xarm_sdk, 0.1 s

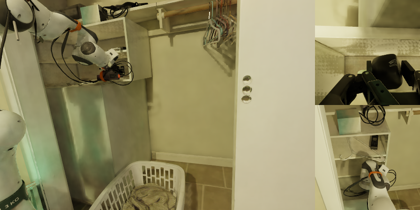R 658 344 858, 77 52 -38, -56 83 0, 49. Camera 79 -605 859, 68 70 -22, 71 -70 -8
arm.set_servo_cartesian([657.8, 344.5, 858.3, 179.6, 67.8, -146.4])
arm.set_gripper_position(477)

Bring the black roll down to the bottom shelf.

arm.set_servo_cartesian([666.4, 334.3, 849.4, 179.8, 67.2, -149.5])
arm.set_gripper_position(81)
